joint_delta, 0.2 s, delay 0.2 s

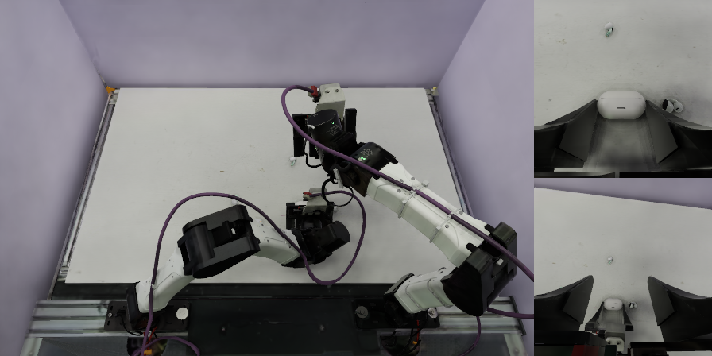R joints 39 80 74 -27 32 16, 357 -116 266, 89 5 -46, 8 -100 5, 80. L joints -72 131 74 12 -67 -43, 289 -103 22, 96 2 -27, 2 -100 1, 68. Camera -169 6 949, 52 0 -86, -1 -100 -1

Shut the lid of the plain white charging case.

R500500500500500500501 L500500500501500500513
